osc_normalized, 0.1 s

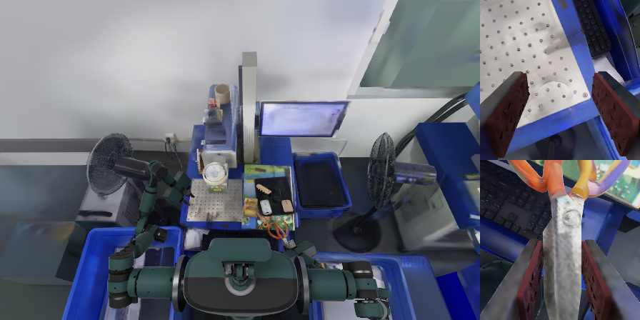R 224 -224 188, 53 27 -80, 45 -89 -1, 22. L 429 272 286, -17 -43 -89, -93 37 0, 39. Camera -126 -17 1490, 55 2 -83, 1 -100 -2

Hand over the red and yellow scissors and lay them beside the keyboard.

[-0.076, -0.057, -0.049, -0.016, 0.028, -0.040, 1.00, 0.000, 0.000, 0.000, 0.000, 0.000, 0.000, 0.07]
